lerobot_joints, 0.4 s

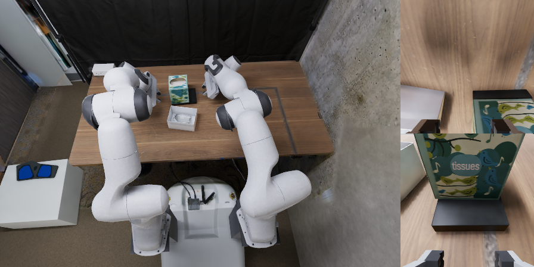R joints 17 64 -16 -65 64 115 -72, 740 -54 61, -3 64 -77, 100 4 -1, 44. L joints 3 40 1 -97 -41 127 -14, 662 221 112, 0 -52 -86, 100 1 0, 43. Camera -188 13 1119, 50 -2 -86, -6 -100 -1
{"right_j1.pos": 17.3, "right_j2.pos": 64.2, "right_j3.pos": -16.3, "right_j4.pos": -64.6, "right_j5.pos": 63.5, "right_j6.pos": 114.9, "right_j7.pos": -72.3, "right_grip.pos": 57, "left_j1.pos": 2.9, "left_j2.pos": 39.6, "left_j3.pos": 1.1, "left_j4.pos": -97.2, "left_j5.pos": -41.3, "left_j6.pos": 126.9, "left_j7.pos": -13.6, "left_grip.pos": 55}

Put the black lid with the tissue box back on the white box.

{"right_j1.pos": 17.3, "right_j2.pos": 64.2, "right_j3.pos": -16.3, "right_j4.pos": -64.6, "right_j5.pos": 63.5, "right_j6.pos": 114.9, "right_j7.pos": -72.3, "right_grip.pos": 57, "left_j1.pos": 7.6, "left_j2.pos": 50.7, "left_j3.pos": -1.5, "left_j4.pos": -83.0, "left_j5.pos": -44.9, "left_j6.pos": 121.2, "left_j7.pos": -12.3, "left_grip.pos": 57}
